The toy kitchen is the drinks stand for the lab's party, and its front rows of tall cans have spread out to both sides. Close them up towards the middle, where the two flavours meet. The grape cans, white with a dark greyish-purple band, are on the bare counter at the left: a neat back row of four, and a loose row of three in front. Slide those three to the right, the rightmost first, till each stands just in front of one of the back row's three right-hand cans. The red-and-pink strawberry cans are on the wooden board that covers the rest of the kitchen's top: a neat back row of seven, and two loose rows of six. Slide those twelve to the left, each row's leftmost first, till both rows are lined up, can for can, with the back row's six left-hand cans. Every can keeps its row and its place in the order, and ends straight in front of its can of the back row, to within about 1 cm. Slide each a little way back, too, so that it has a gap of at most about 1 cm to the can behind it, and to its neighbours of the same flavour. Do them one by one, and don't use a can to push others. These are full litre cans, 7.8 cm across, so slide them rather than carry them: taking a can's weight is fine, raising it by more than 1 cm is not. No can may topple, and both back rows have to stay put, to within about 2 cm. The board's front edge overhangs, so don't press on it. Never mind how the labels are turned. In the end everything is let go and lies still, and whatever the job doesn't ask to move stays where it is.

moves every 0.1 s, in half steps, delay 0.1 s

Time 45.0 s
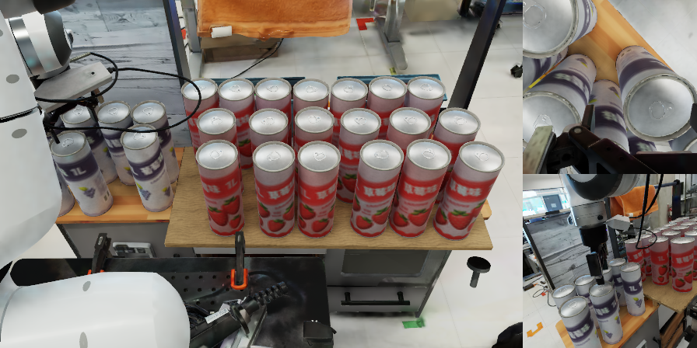C549 R396670431499600502429501430089e437537341

R474528485496504498500
R478528485496504498500
R477528487496504498500
R481528488496504498500
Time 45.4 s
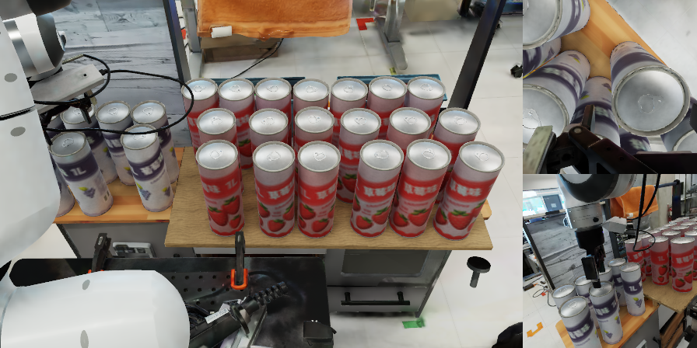C549 R393670430499600502429501430089e436538341

R485528488496504498500
R489528489496504498500
R494526487496504498500
R495524489
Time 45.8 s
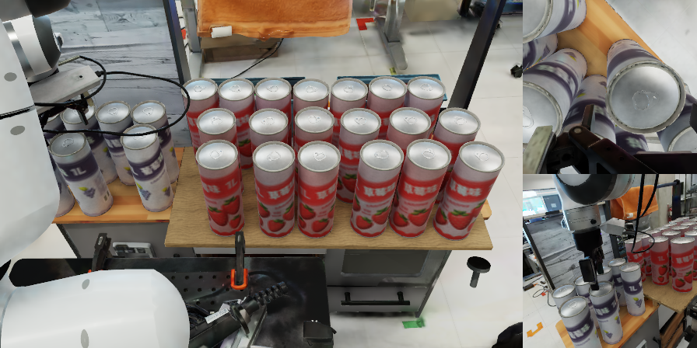C549 R391671430499600501428500430089e435538342

R497518492
R497514494
R497512494
R499508496
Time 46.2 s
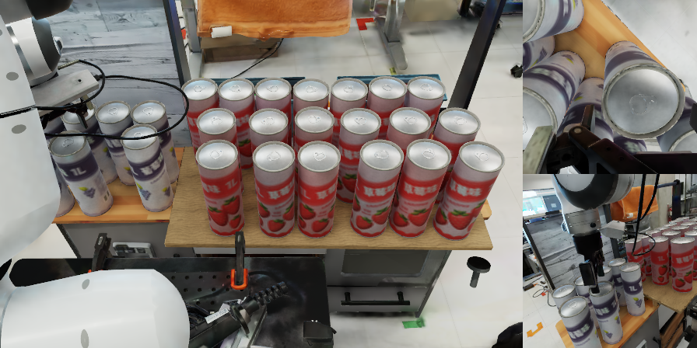C549 R390673429500600501428501431089e435539342

R502504498
R504500501
hold
hold
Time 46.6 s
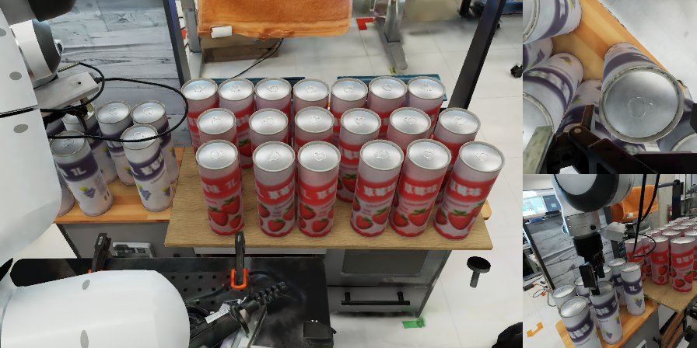C549 R391674429500600500427500431089e435540343

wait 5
R500502500
R499506504
R498510504
R498514504
R497518506
R497520506
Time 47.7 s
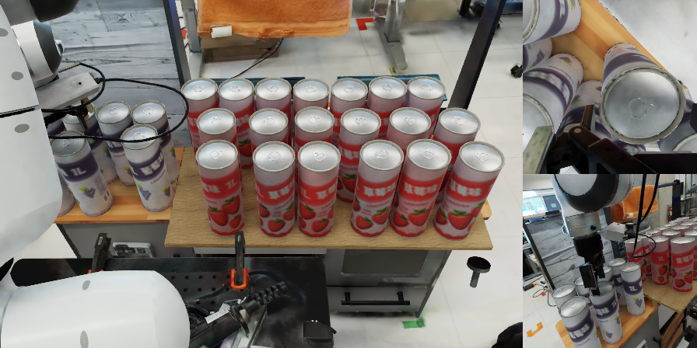C549 R391675429500600500427500431089e435540344

R497522506
R497522506
R497520506
R497520508
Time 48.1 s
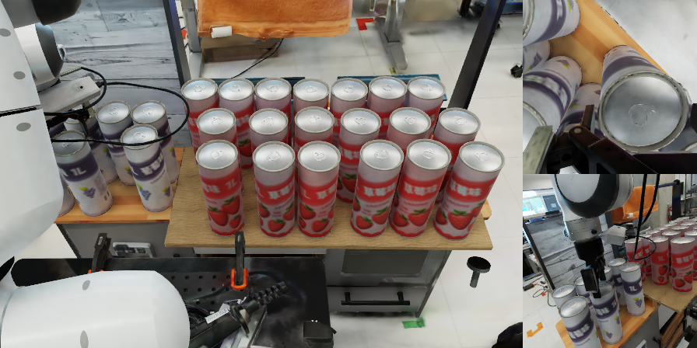C549 R391677428501600498428499431089e435542345

R497522510
R497518510
R497520510
R499520510
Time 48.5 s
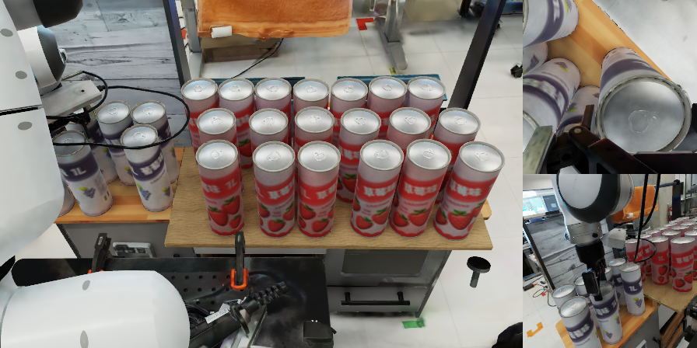C549 R391679428501600498428499431089e435543345

R499518510
R499516510
R499512510
R498508512
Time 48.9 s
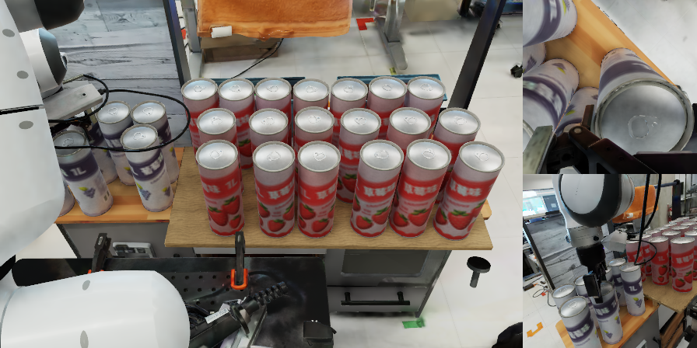C549 R391681427501600498428499431089e435544346

R498506512
R498506512
R501506510
R501504506
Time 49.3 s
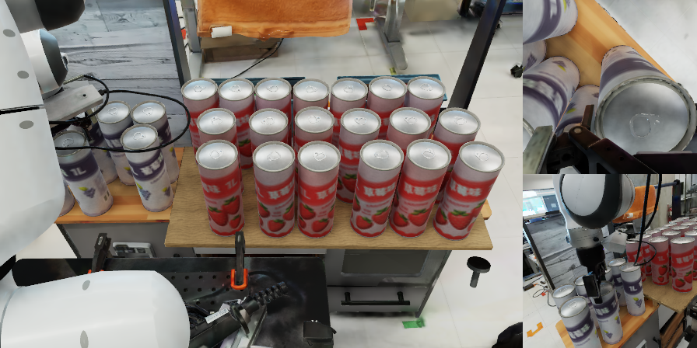C549 R390682428500600499428499431089e435544346

hold
hold
hold
R498500500500500500482
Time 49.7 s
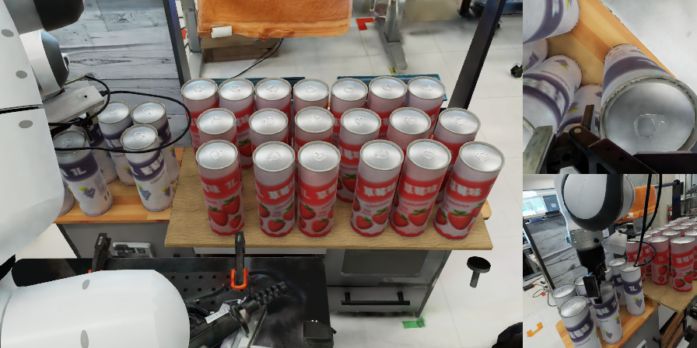C549 R390682429500600500428500431089e434544347

R500500500498500500482
R502498498498500500485
R502494498498500500492
R502490498498500500492
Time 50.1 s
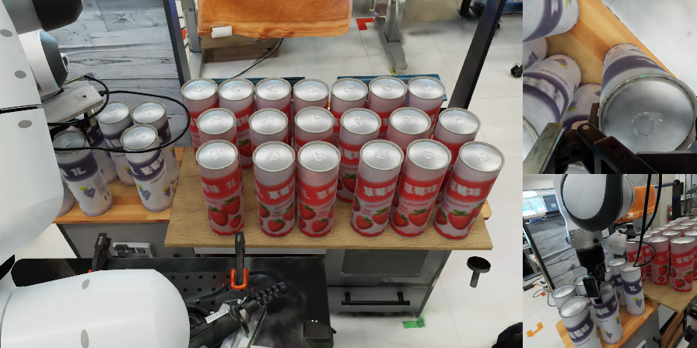C549 R390682429500600500428500431079e434544347

R502488498498500500492
R502488498
R502488498
R502488498
R502488498
R502488498
R502488498
R502488498
R502490500
R500490502
R498492502
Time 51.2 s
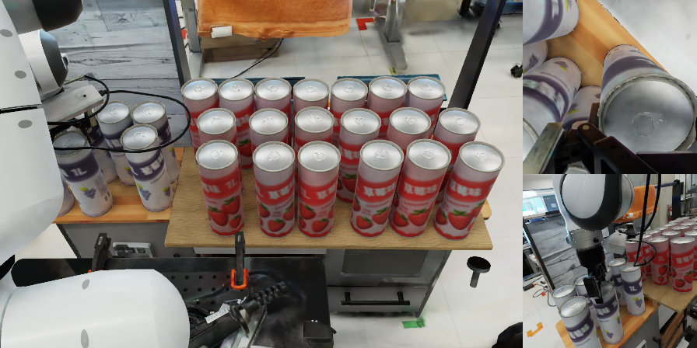C549 R391682428501600499428500431079e434544347

R498492504
R498494504
R496494503
R496494503
R496496503
R496496503
R496496503
R496496503
R496496501
R496496501
R496496499
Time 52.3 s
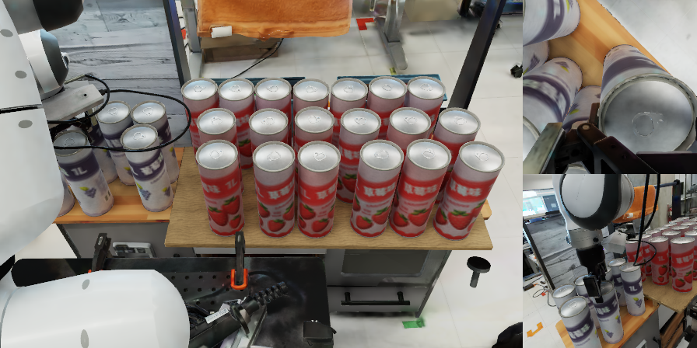C549 R391682429501600499427500431079e434544347

R496498499
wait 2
R506498501
R516498504
R531498506
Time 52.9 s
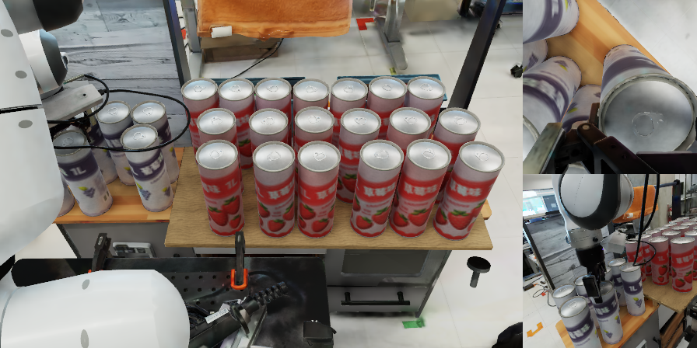C549 R391682429501600499427500431079e434544347

R543498507
R553498509
R560498508
R544498502
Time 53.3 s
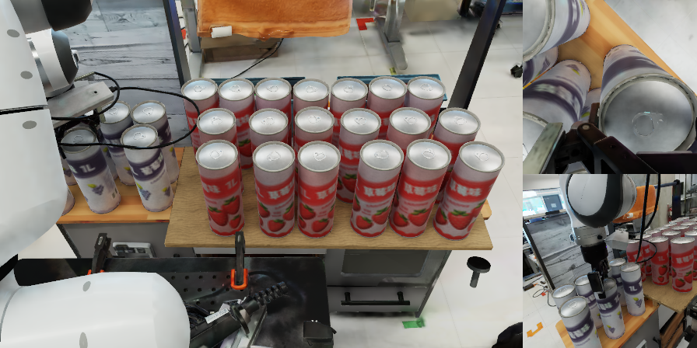C549 R395682431500600499428499431079e436544347

R541498497
R535498494
R529496494
R529496494
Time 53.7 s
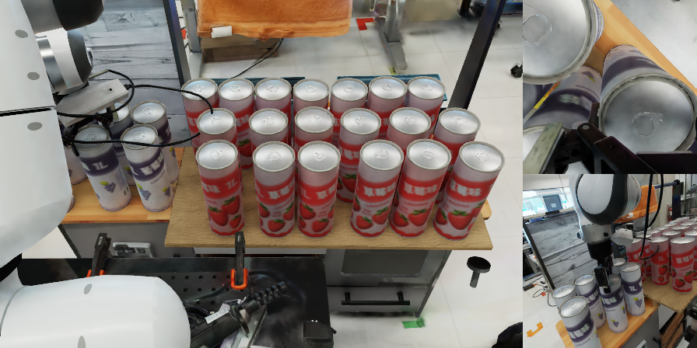C549 R402682433500600499427499431079e439544348

R527496493
R525496493
R519498492
R517498492
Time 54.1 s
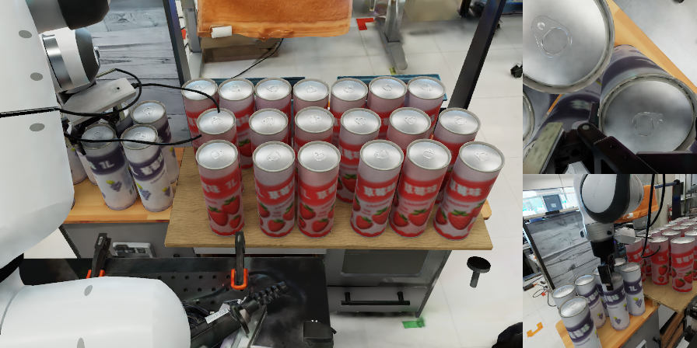C549 R405682433500600499428499431079e440544348

R517498492
R513498492
R513498492
R509500489
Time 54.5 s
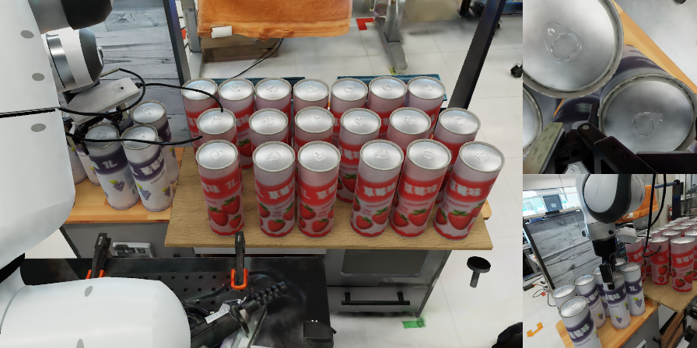C549 R407682434500600499428499431079e441544348

R507502489
R507502489
R505504491
R505504491
R505504491
R505504491
R505504491
R505504491
R505504491
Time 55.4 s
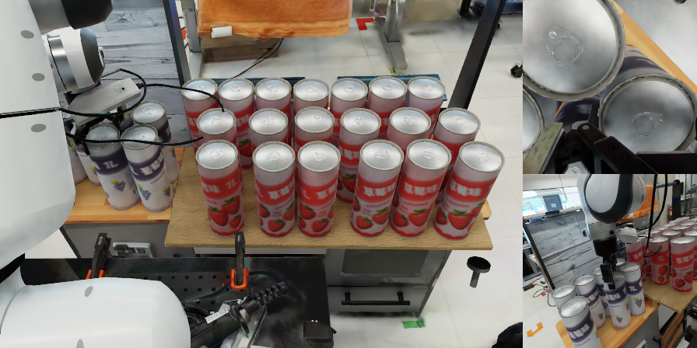C549 R407682433500600499428499431079e441544348

R505504493
R505504493
R505504495
R505504495
